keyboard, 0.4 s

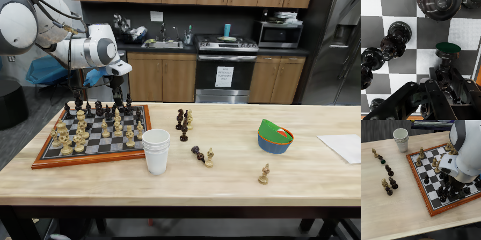R -243 442 865, 12 99 3, -21 0 98, 26. Camera 481, 1 49 87, 100 -3 0

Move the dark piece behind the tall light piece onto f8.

> x26
